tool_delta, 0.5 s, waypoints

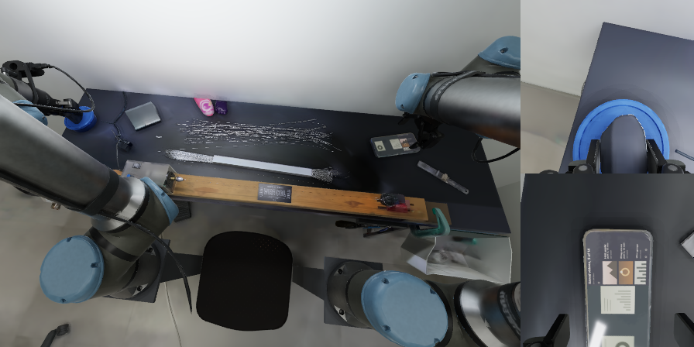R 485 606 382, 0 100 0, 16 0 -99, 87. L -639 609 469, -6 91 40, 99 0 16, 41. Camera 671, 1 93 38, 100 -1 0

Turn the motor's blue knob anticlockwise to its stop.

R500500500500500500501 L504500483500500500530
